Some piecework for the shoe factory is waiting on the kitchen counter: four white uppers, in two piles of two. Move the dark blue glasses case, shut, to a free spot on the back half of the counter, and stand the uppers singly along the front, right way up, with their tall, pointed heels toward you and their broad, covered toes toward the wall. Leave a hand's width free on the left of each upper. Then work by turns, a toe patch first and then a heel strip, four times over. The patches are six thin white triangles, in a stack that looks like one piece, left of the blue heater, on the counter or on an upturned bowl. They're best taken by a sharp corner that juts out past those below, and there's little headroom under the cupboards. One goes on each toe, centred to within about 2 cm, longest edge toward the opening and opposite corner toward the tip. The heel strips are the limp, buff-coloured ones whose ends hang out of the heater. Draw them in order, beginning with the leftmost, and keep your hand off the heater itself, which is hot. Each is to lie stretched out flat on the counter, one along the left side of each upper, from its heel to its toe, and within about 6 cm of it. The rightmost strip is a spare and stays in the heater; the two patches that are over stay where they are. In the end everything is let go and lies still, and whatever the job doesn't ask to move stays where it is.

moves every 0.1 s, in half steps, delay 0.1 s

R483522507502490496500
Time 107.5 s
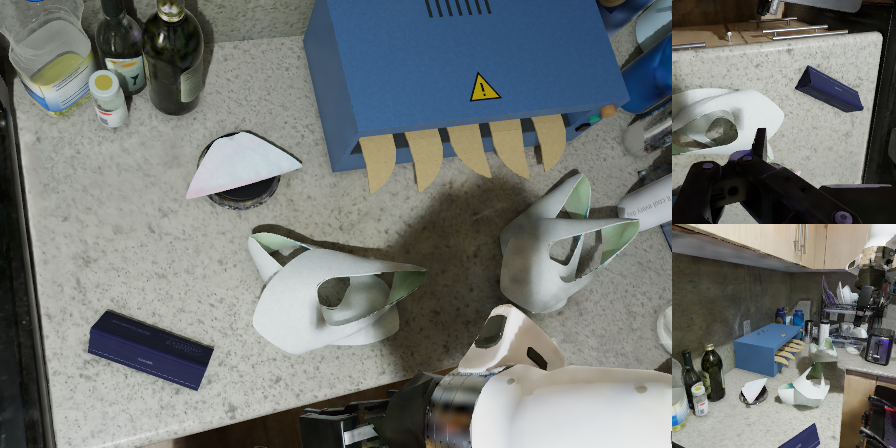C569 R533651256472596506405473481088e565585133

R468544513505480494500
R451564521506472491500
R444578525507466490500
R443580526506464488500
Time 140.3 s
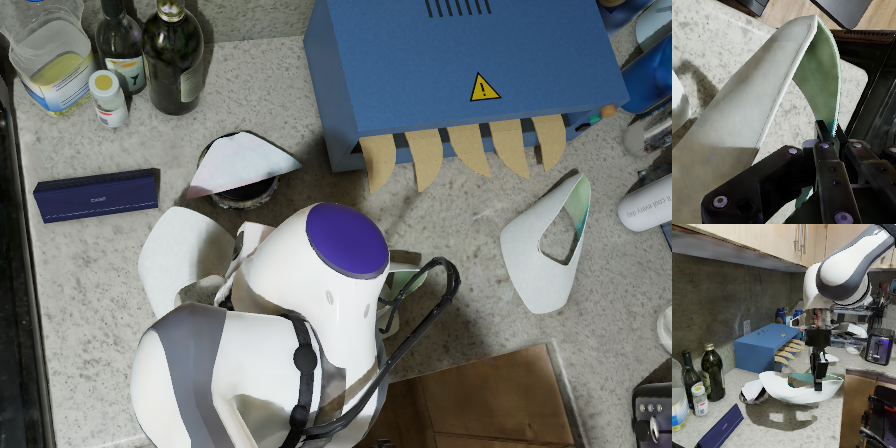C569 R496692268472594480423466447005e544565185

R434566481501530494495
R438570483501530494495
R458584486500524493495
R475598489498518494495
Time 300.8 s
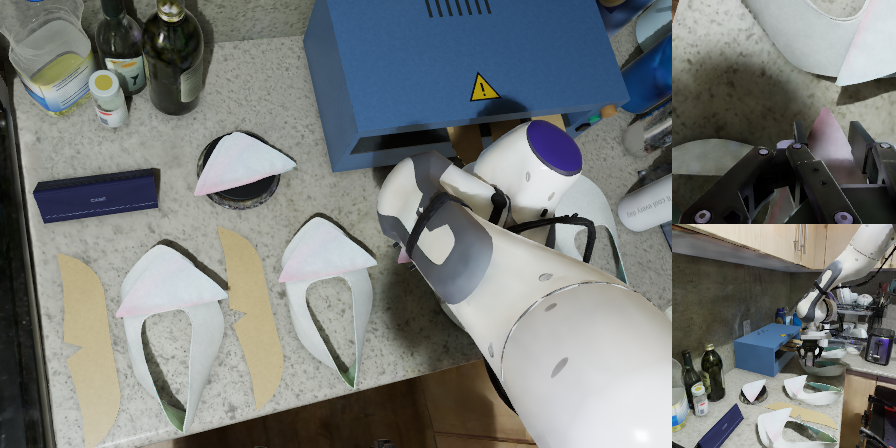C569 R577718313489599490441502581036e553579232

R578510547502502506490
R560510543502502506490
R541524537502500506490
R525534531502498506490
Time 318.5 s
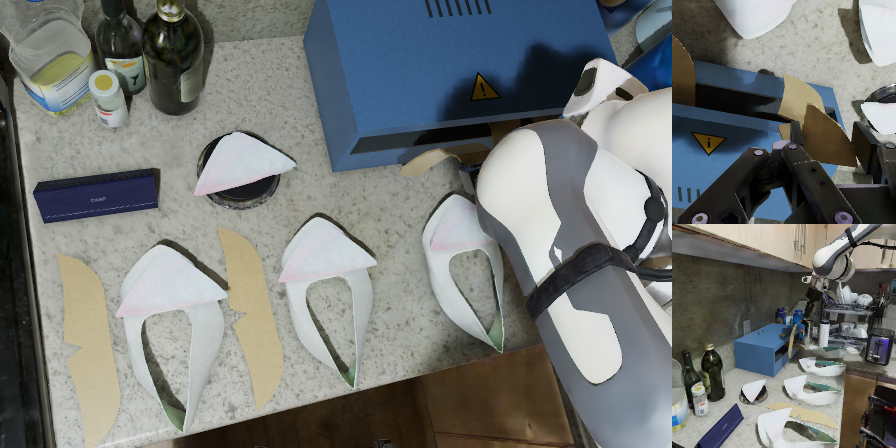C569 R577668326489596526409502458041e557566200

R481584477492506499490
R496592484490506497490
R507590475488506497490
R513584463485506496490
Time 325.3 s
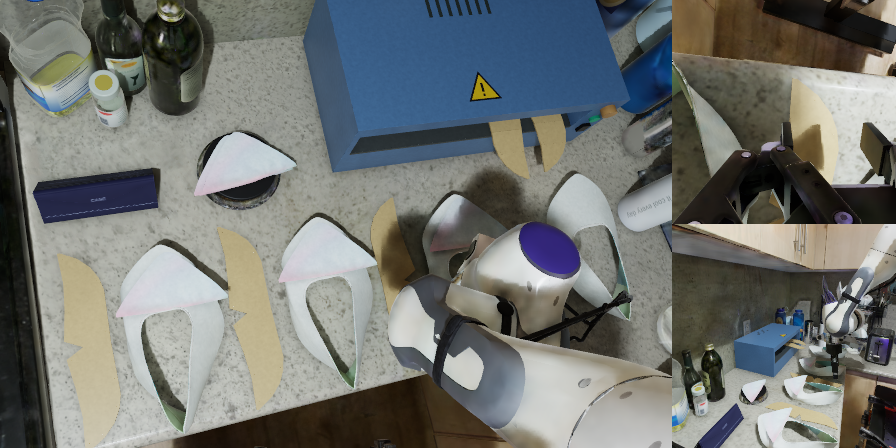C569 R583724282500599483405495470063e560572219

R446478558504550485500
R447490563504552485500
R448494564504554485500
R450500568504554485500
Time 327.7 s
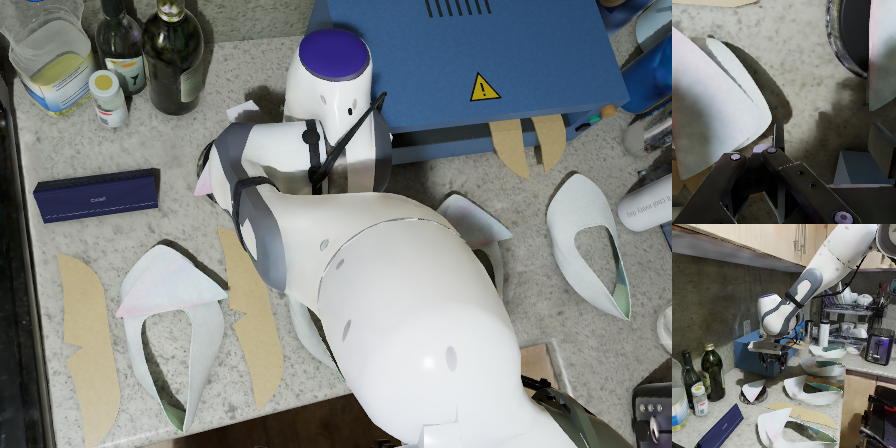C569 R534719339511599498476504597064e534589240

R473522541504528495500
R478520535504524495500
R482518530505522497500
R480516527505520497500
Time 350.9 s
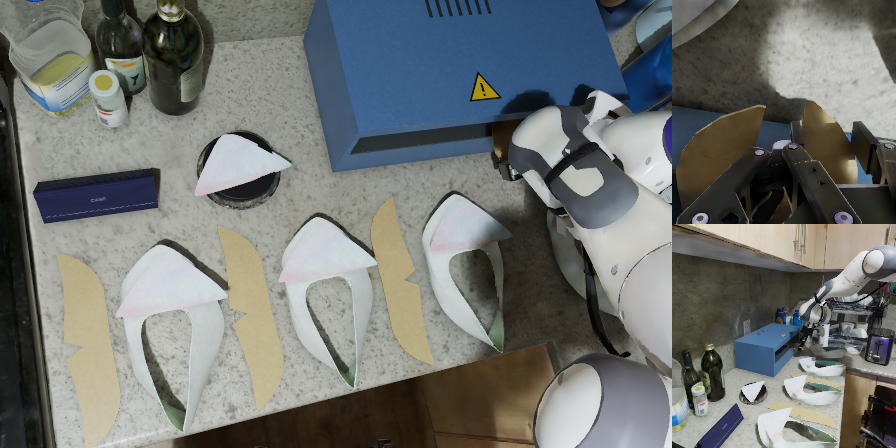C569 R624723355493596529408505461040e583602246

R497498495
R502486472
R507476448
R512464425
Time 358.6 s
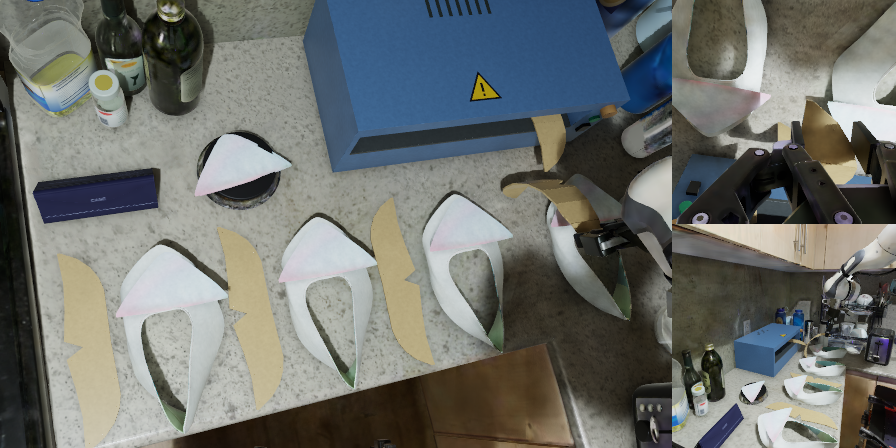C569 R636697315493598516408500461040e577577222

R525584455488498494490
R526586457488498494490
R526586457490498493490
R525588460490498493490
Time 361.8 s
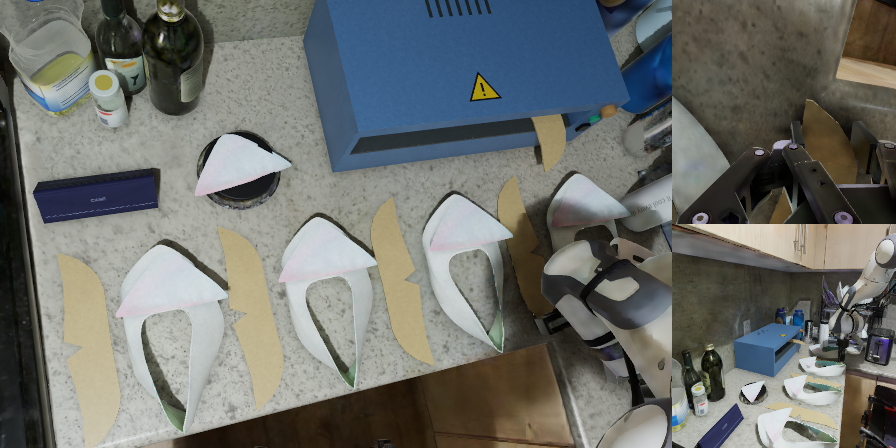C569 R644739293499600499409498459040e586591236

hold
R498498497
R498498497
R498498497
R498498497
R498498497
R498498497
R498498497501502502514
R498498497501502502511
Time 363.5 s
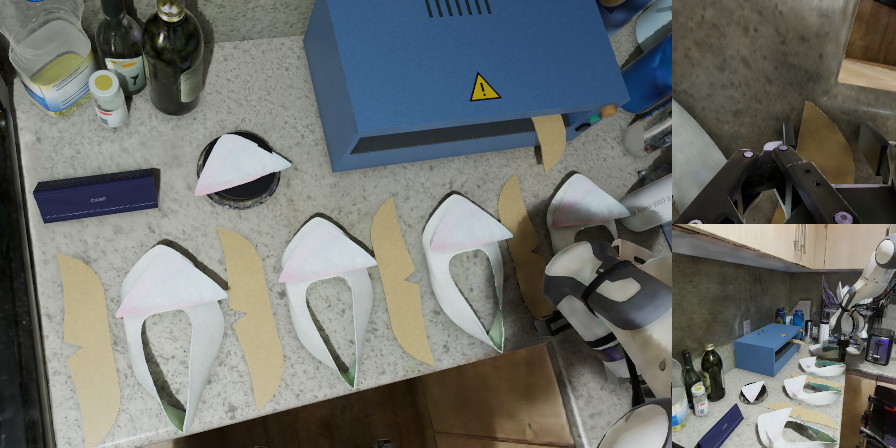C569 R644739292499600499408498460051e586591235

R495498503
R497472502
R498448501
R498426501
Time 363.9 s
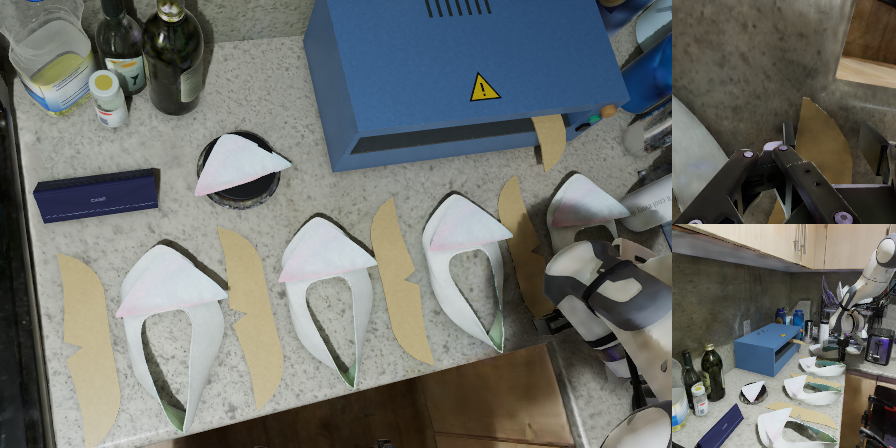C569 R644737293499600500408499460051e585590234

R498412497
R497408495
R495408493
R494412499495500496536
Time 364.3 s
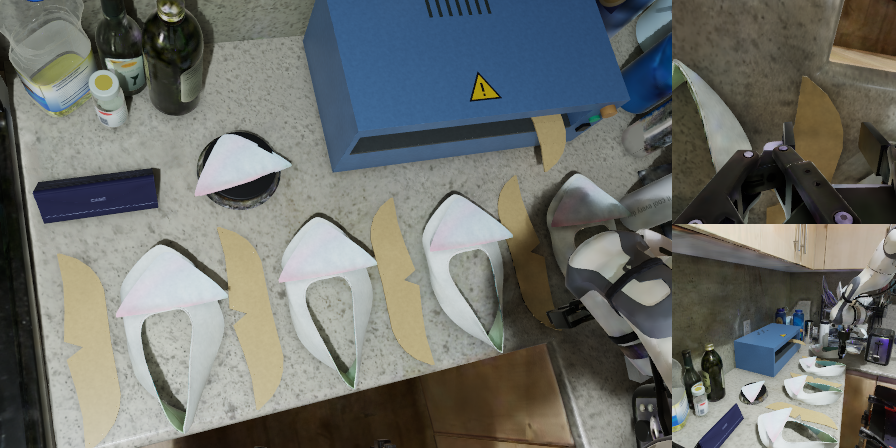C569 R644724295497600502408498460051e582584229

R494416502495500496536
R493420507494500495533
R494420509492500496523
R497420512492500496514
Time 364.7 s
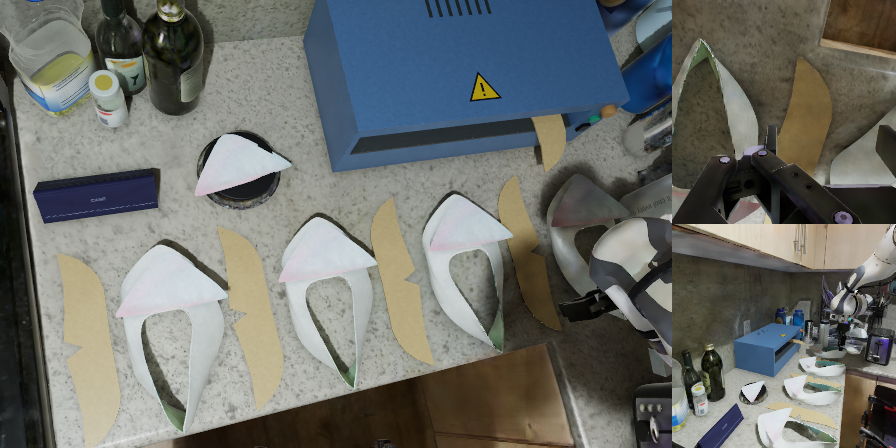C569 R642712297498600503408499460083e578579223

R500420517495500496505
R505444514495500496500
R509468506494502495500
R512490499492502496500
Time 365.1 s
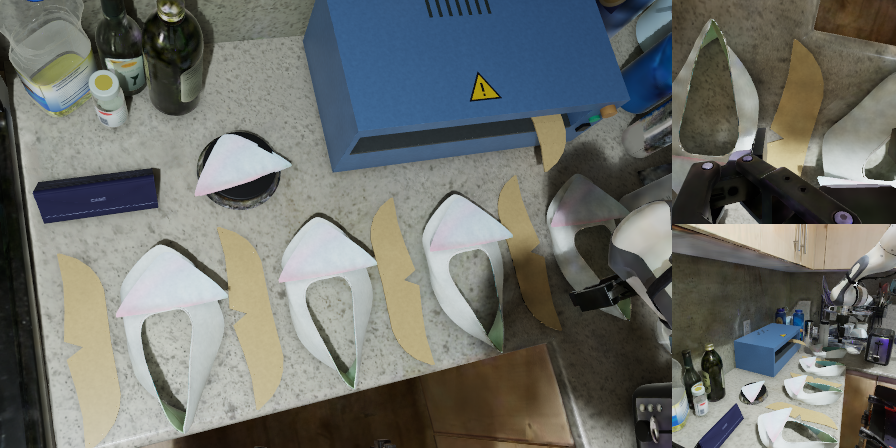C569 R641701299498600504409500459088e575576220

R512500496492502496500
R510504497492502496500
R512504499492502496500
R510502500493500497500
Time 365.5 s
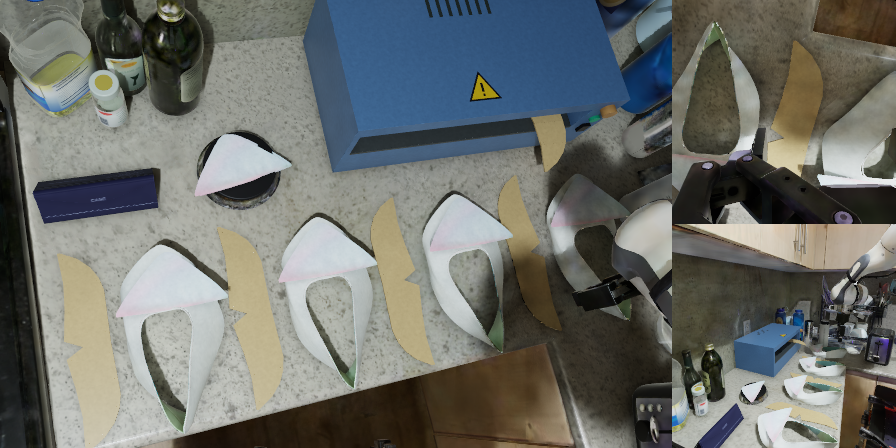C569 R641701298499600502408500460088e574575219

R508504504
R509504506
R508506504
R504504502
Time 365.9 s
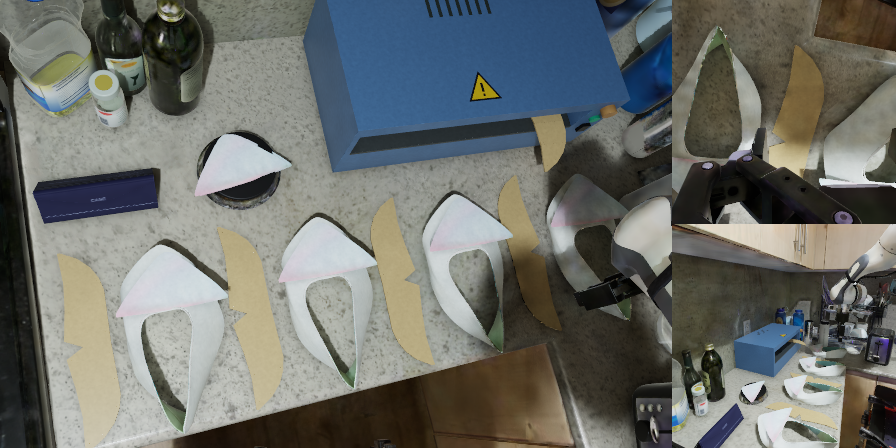C569 R642701299499600500408499460088e574576220

hold
hold
hold
hold
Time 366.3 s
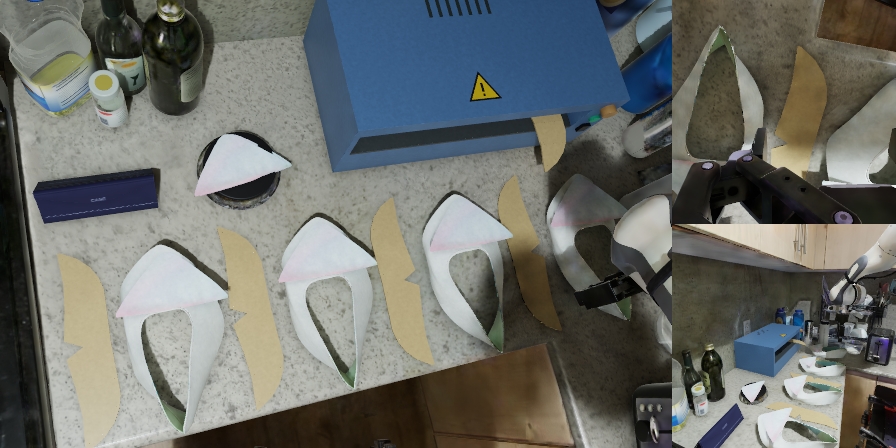C569 R642702299499600500408499460088e575576221

hold
hold
hold
hold
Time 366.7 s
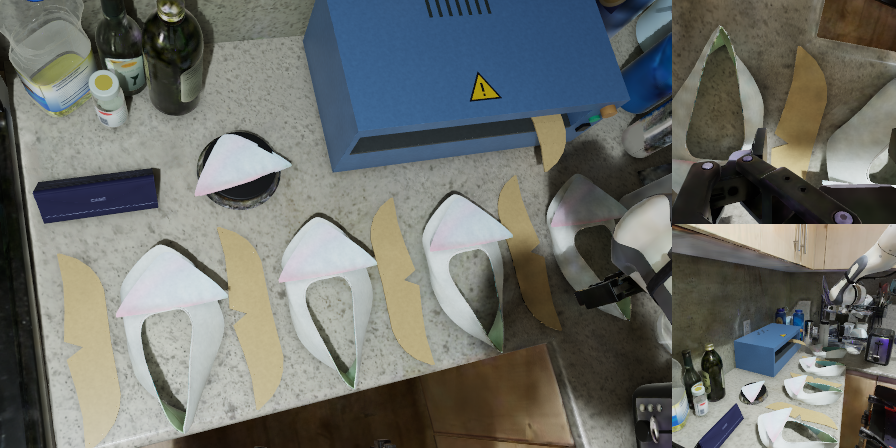C569 R642702299499600500408499460088e575576221

hold
hold
hold
hold
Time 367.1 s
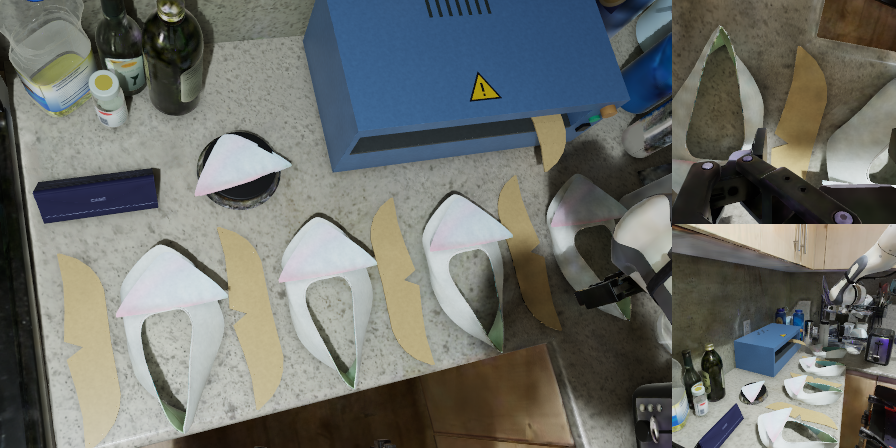C569 R642702299499600500408499460088e575576221

hold
hold
hold
hold
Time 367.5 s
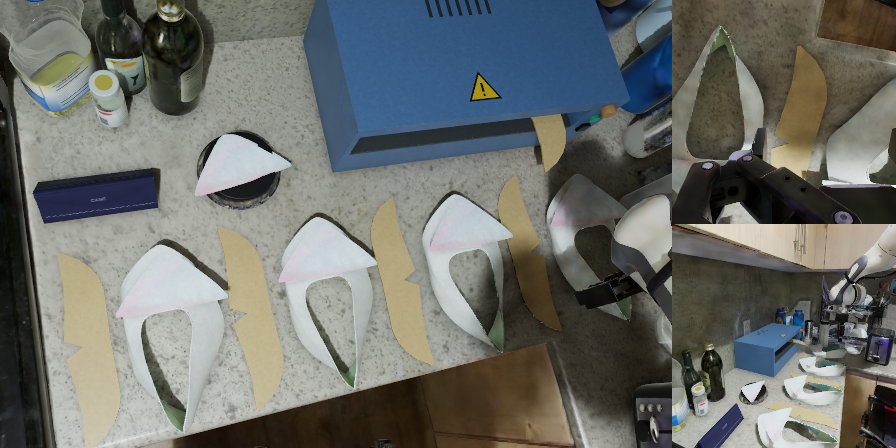C569 R642702299499600500408499460088e575576221

done
